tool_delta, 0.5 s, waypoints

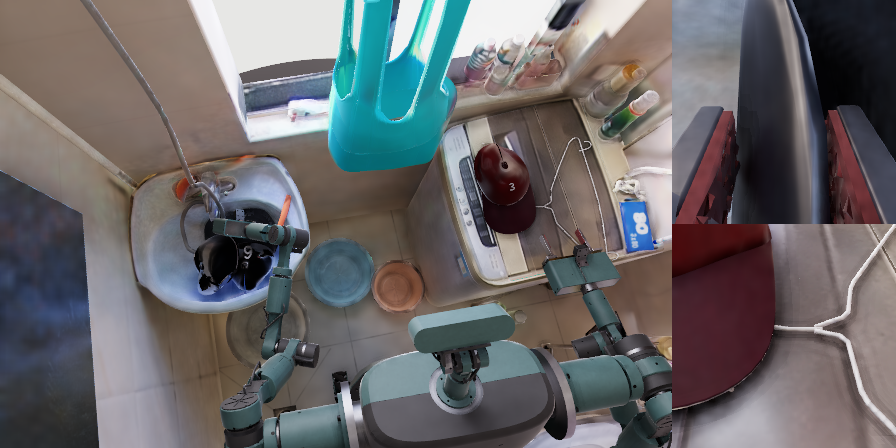R 573 1180 259, -17 35 92, 98 4 17, 86. L -334 1385 338, -64 73 25, 76 65 4, 19. Camera 2127, 0 97 24, 100 0 0

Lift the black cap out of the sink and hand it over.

R500500500500500500500 L490486482498506512481
